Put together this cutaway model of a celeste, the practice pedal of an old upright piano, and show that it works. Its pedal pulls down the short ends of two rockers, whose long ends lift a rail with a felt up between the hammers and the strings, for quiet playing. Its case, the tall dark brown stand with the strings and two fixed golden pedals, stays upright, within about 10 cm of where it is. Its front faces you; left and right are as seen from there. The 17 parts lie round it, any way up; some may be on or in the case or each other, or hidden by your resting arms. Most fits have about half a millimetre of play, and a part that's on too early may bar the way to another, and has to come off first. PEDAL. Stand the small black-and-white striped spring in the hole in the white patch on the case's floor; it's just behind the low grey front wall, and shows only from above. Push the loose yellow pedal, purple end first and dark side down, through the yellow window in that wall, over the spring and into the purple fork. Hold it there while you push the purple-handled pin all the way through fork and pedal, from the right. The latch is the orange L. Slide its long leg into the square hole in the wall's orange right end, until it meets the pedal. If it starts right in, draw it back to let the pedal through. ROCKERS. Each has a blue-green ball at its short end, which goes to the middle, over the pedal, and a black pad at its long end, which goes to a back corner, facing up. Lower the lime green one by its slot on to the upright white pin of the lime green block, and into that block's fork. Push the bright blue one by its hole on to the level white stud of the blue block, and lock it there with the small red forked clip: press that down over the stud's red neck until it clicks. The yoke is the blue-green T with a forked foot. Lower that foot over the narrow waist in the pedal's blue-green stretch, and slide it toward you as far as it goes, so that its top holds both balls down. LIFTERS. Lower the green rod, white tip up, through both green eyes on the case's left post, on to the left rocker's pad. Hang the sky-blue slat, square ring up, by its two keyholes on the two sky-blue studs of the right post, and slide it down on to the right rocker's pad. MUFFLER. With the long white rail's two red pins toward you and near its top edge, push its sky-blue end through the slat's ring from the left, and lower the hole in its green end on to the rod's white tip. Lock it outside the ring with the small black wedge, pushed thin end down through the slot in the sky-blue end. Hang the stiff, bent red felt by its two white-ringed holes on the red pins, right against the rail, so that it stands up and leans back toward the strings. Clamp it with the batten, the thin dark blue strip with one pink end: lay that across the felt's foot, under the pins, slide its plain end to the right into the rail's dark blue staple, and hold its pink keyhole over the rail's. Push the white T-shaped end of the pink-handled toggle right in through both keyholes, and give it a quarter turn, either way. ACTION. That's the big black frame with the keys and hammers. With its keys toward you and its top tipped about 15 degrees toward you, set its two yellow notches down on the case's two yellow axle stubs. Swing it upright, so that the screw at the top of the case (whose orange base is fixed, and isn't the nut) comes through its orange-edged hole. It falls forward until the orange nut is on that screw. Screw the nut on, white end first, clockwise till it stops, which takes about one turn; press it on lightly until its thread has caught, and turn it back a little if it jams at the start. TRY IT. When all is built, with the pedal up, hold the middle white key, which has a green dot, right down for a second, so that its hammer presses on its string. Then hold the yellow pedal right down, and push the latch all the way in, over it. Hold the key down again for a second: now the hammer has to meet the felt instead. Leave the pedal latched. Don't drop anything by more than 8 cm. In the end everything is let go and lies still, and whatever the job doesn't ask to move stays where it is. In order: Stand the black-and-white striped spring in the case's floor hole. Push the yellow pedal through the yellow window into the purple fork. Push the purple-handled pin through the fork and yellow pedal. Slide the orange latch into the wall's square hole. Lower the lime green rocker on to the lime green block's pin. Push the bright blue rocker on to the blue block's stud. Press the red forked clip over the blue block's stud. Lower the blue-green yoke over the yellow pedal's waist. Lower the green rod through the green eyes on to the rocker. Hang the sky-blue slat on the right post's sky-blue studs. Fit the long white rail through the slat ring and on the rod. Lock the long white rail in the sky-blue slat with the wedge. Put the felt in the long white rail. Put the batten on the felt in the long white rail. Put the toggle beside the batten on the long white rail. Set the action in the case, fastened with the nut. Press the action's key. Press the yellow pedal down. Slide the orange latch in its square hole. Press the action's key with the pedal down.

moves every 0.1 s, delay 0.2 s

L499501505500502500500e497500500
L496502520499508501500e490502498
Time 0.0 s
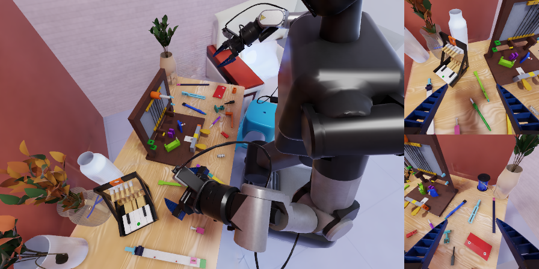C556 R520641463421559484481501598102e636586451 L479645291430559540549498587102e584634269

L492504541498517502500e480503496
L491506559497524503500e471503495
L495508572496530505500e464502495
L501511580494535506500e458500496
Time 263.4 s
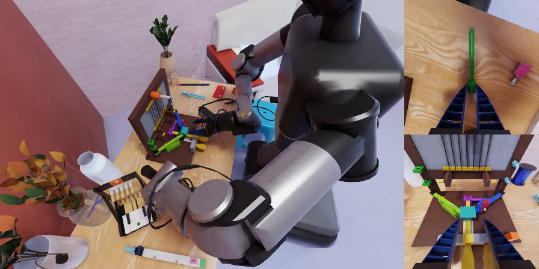C556 R487674375418552525526495596050e553620419 L487696289523597504512501401015e511584257

R502484545507505493500e513498521
R502489530504504495500e508499513
R501496512501502498500e503499505
R501500504
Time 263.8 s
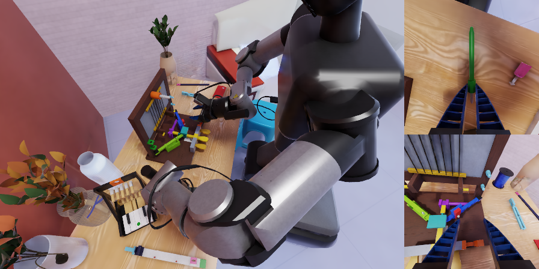C556 R488668393426557537532481593050e557620428 L487696289523597504512501401015e511584257

R501501502
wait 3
R499502503501500499500e499500500
R496504510503501497500e499499501
R491507521506502494500e498498502
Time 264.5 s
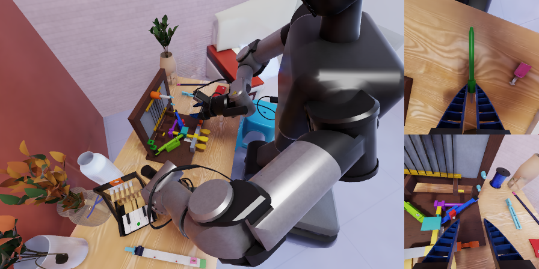C556 R488667395427558538532480593050e558620429 L487696289523597504512501401015e511584257

R487510533508504491500e497496503
R485512543509505489500e496494505
R485512551509506486500e496493506
R487513558508506483500e496492507
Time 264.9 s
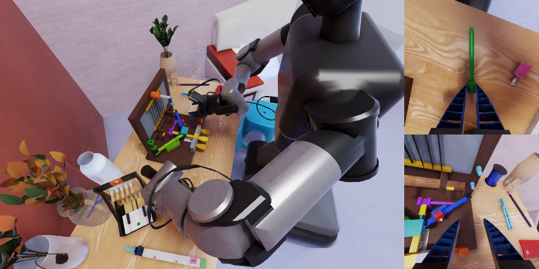C556 R486671402434561543532470590050e558619430 L487696289523597504512501401015e511584257

R490514562505507482500e495492508
R496514564502508481500e495491508
R501514563498509481500e495490508
R505513558494508481500e495490508
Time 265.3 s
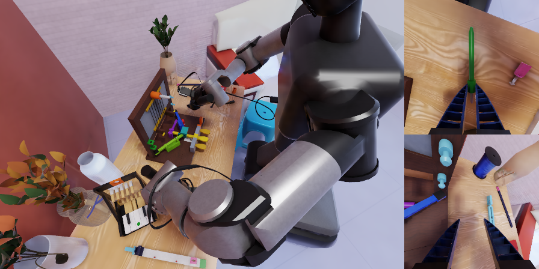C556 R482678424454570554528453584050e556616432 L487696289523597504512501401015e511584257

R508513553490508483500e495490508
R510512545486508486500e496489509
R511511537484507488500e496489509
R510508528482506492500e497490508
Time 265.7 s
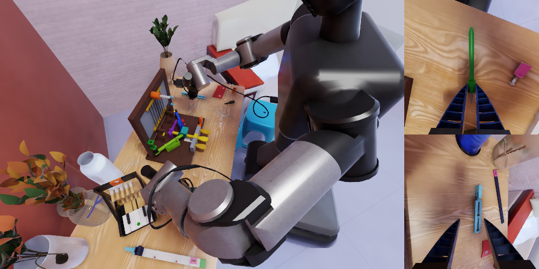C556 R486686448484586548521455587050e554612436 L487696289523597504512501401015e511584257

R508506520481505495500e498491508
R506505515481505498500e499491508
R503503510483504501500e499492507
R501501507485504502500e499493506
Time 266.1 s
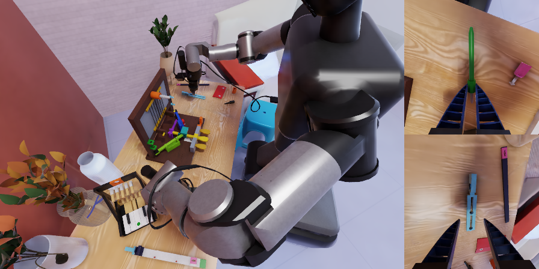C556 R490690458498597524521477595050e553608439 L487696289523597504512501401015e511584257

R499500504488503503500e499494504
R498499503491502503500e499496503
R498499502495502502500e499497501
Re499498500
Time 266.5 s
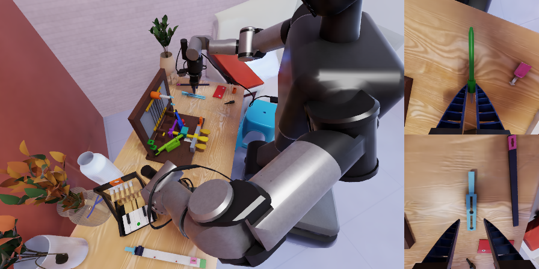C556 R491691460496600504525497597050e553606441 L487696289523597504512501401015e511584257

R498498500
R498498500
R498499500
hold
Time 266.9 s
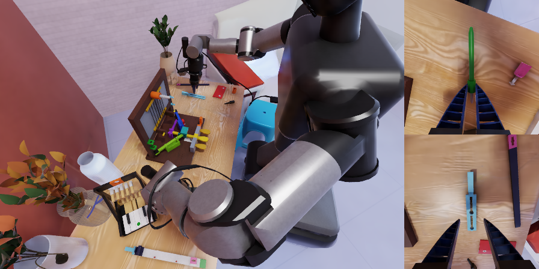C556 R491691460495600502526500596050e553606442 L487696289523597504512501401015e511584257

hold
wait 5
L501500503501501501490e500500500
L502501513505503501490e501500498
L504501525510505502490e502502497
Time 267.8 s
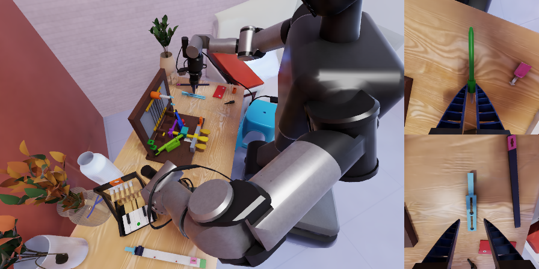C556 R490691460495600501526500596050e553605442 L487696289522597504512501401015e511584256

L507499537515507503490e504503494
L509495547519509505490e506503492
L508490555522510507490e507503491
L509483562525511509490e508503490
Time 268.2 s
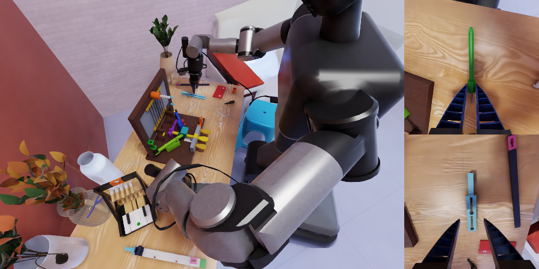C556 R490691460495600501526500596050e553605442 L489695301519596519502519402015e513584255

L508474565526510512490e509503489
L506465565527509514490e510503488
L504456563528508516490e511502488
L500449558527505519490e511502487
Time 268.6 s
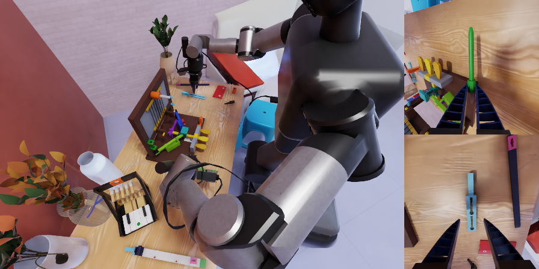C556 R490691460495600501526500596050e553605442 L491686328510586550481551416015e516585251

L498443551525502521490e512501487
L496438543523500521490e512500487
L494435533520497521490e512499488
L492436523517495522490e513499488
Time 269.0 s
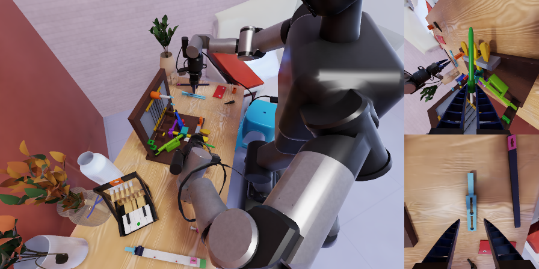C556 R490691460495600501526500596050e553605442 L490663351492561579456569442015e520586246

L493438515514494522490e512498488
L492443507511492520490e512498489
L492448500508490517490e511498490
L493455495506490516490e510497491
